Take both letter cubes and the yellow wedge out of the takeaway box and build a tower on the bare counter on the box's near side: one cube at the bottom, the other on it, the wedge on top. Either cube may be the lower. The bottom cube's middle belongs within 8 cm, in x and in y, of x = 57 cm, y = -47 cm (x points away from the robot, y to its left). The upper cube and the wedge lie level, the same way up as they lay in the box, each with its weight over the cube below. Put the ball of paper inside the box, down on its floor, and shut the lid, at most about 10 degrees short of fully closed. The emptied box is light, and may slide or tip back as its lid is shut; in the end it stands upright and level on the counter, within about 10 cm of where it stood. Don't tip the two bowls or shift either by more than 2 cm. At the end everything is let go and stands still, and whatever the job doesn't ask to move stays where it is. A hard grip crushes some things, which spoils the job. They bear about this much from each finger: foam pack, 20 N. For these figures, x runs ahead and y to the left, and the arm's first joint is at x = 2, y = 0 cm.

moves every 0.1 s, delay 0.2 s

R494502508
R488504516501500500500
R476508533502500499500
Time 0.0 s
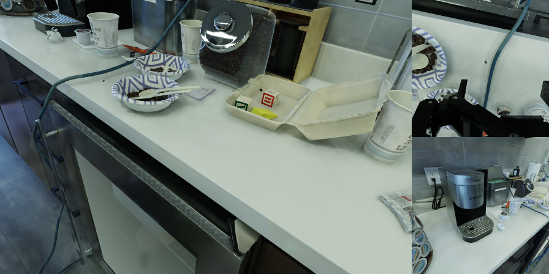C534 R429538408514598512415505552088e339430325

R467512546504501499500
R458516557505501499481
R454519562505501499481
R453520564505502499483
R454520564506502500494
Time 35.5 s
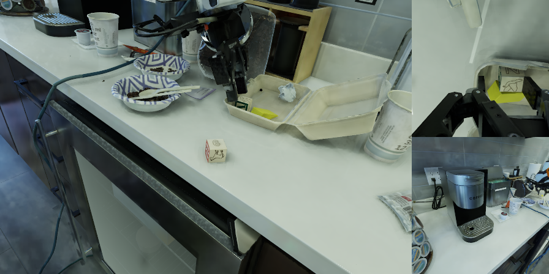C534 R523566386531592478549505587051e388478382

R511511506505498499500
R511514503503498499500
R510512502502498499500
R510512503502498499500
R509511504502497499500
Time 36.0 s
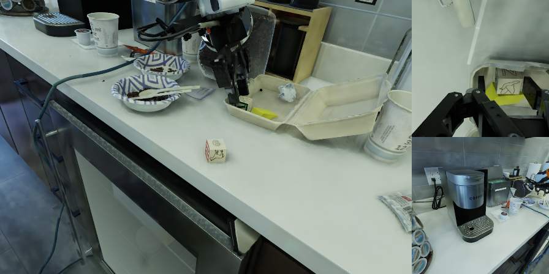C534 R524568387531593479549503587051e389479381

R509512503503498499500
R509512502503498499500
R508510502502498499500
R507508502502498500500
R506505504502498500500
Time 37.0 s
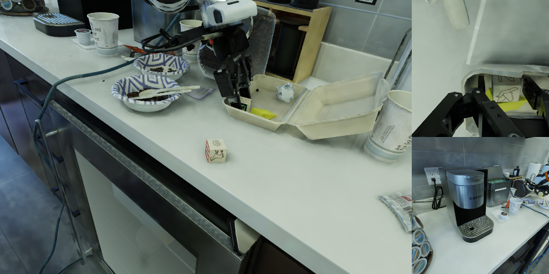C534 R526573387532593480549502587051e391482381

R502500501
hold
hold
hold
hold
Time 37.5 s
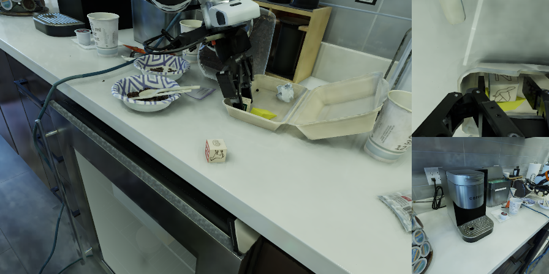C534 R527573387532593482547501588051e392482380

hold
R500500500500500500460
R500500500500500500460
R500500500500500500460
R500500500500500500462
R500500500500500500470
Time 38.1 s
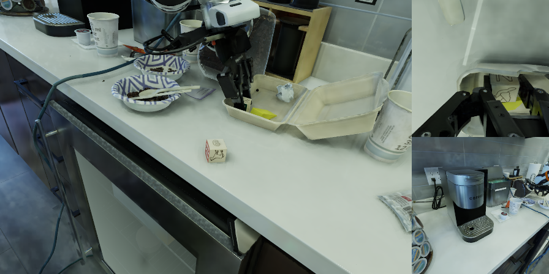C534 R527573387532593482547500588038e392482380

R500500500500500500470
R500500500500500500470
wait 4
R498486499
R496473499
R491453490500497500490
R484437481500493500490
R473443459500485502490
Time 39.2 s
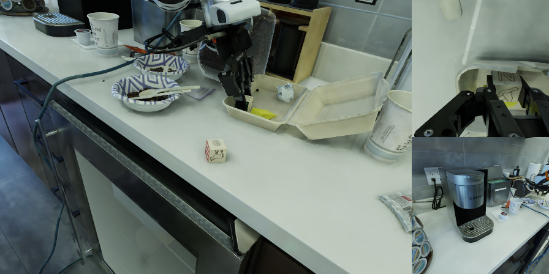C534 R528571388534593483547500588031e392481380

R462458440500477503490
R454478425500471504490
R449493420500467504490
R447502426501466504490
R448503434502466504490
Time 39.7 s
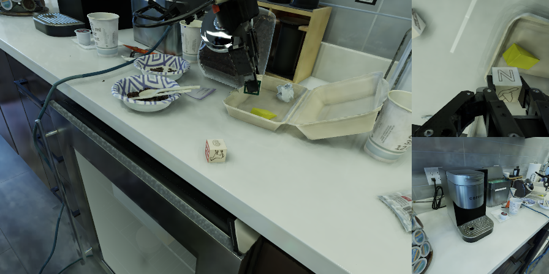C534 R528554374539591488529501596031e387467374

R454507452503471503490
R461511466504476502490
R470515486504485501490
R477520499503491500490
R483520506502496500490
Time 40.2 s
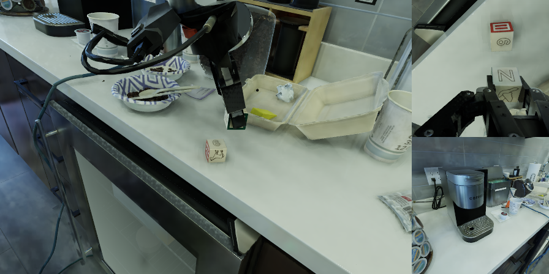C534 R516557345537593502491502600031e385451354

R486519507
R489513504
R492508500
R493505498
R493503498
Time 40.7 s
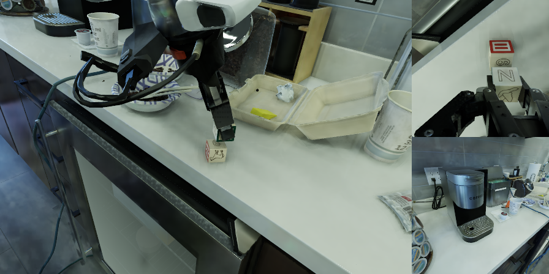C534 R513563346537593505485500599031e386450352

R493503498
R493503499
R493503499
R494501500
R496499500
R497497501
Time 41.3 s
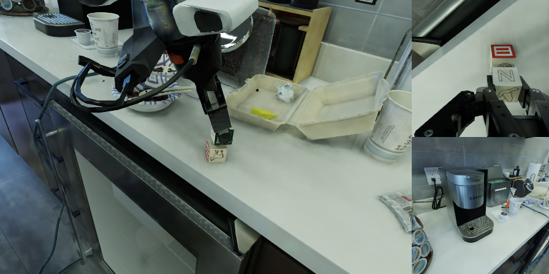C534 R512564345537593505485501599031e386450352

R498497501
R498497501
R499498501
hold
hold
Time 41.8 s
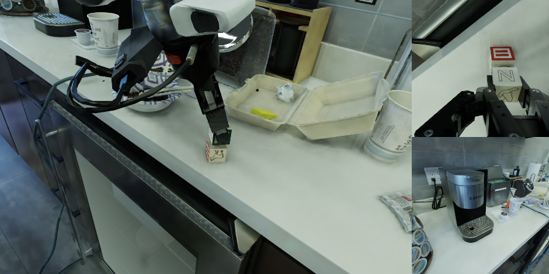C534 R512564345537593506485500599031e385450351

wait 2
R500503500
R500504500
R500506500
R501508499
R502507499
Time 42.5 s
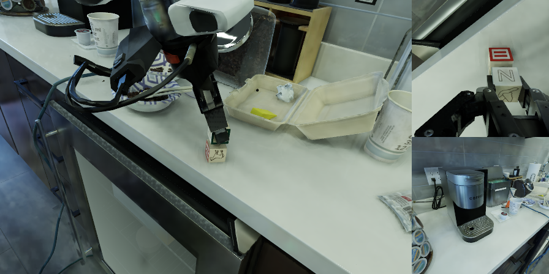C534 R511564346537593506485500599031e385450351

R503505499
R503504499499500500527
R504503499499500500527
R504503499499500500527
R504503499499500500519
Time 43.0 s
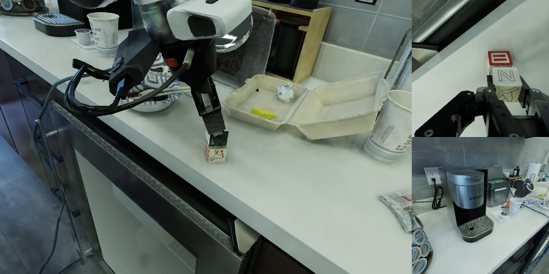C534 R510565346537593507485499599034e385450351

R504503499499500500509
R504503499
R504503499
R504502499
R504500499
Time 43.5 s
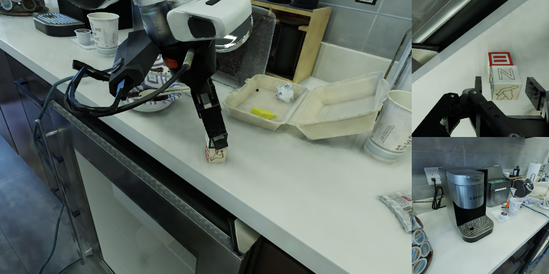C534 R510565346536593506485499599057e385450351

R504499499
R503499499
hold
R500488500
R499477500
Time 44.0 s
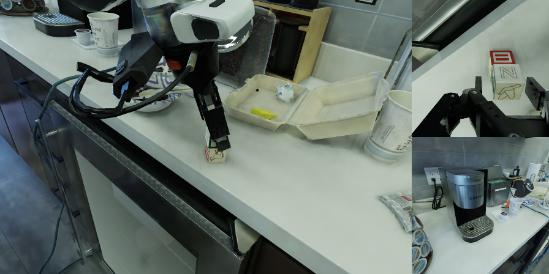C534 R511566346537593506484500599057e386451351

R499465502
R497456505500499501500
R500461519500494504500
R505469530500489505500
R515485544499483507500
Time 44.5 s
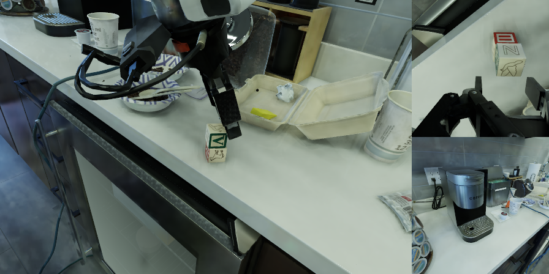C534 R515558346539592505483502599057e385450351

R524499553498479507500
R532509558497475508500
R538517557495474508500
R538518549495477507500
R536517541495479506500
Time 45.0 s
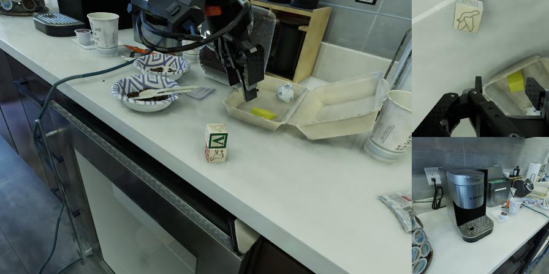C534 R521552364532594515461499592057e388453352

R528513528495485504500
R521508519496489503500
R512504509497493503500
R505501503497496503500
R501499499497498503500
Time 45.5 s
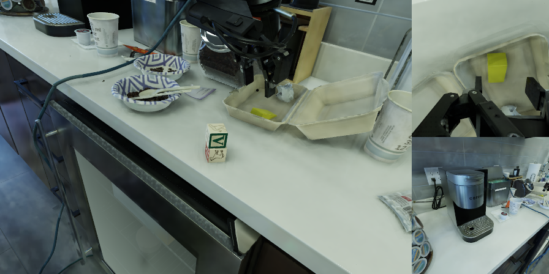C534 R532557378525595518442500582057e399466355

R498498498497498502500
R497499498498499502500
R496499498498499503500
R496500498
R498499499
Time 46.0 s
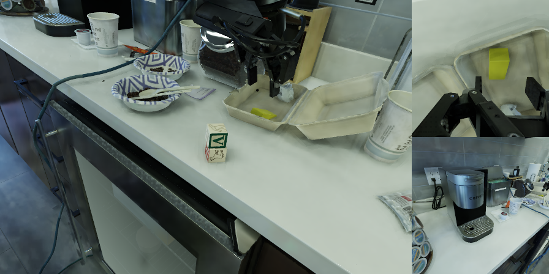C534 R533557379524596517440500580057e401469355

hold
hold
hold
hold
hold
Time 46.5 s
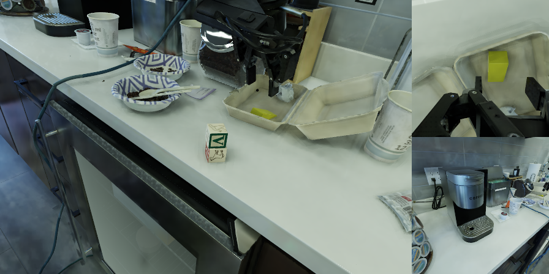C534 R533557379521596517439500580057e402469354

hold
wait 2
R502506501500499499500
R504511503500497499500
R507519504500496499500
R510524505500495499500
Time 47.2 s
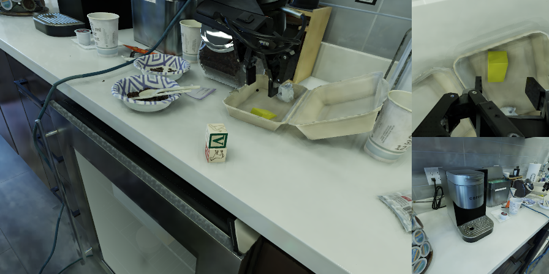C534 R533557379521596517440499580057e402470355

R512527505500496499500
R513527505500496498500
R512520504500497498500
R511517504500497497500
R510514504501498497500
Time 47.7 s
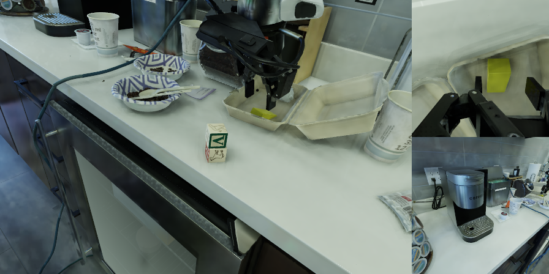C534 R534566380519597516439499579057e405475355

R509513504501498497500
R508511504501498497500
R508510504501498497500
R507509504501498497500
R506509503501498497500
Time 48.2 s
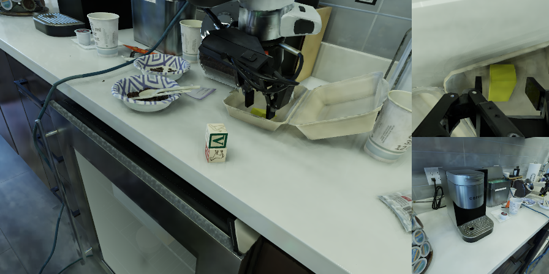C534 R535571381519597516438499578057e407479355

R506510503501498497500
R506507503501498496500
R506505502502498496500
R505502502502498497500
R504500502502498497500
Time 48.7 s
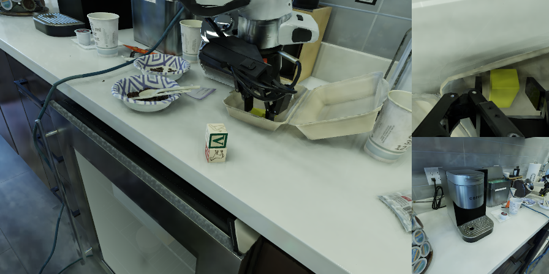C534 R535575382519597516438499578057e408481355

R504500502501498497500
R504500502501498497500
R503500502
R501501502
hold
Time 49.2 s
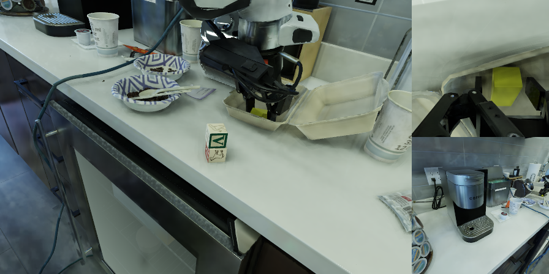C534 R536575382520597516437500578057e408482355

hold
R498501500
R498500499
R498500499
R498500500
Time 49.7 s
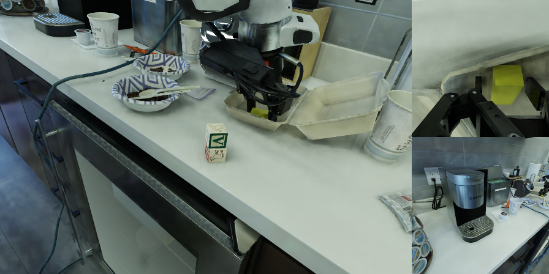C534 R537575382521596517437500577057e408482355

R498499500
R498499500
R498498500
R498498500
R498498500
R498498500
R498498500
R499499499
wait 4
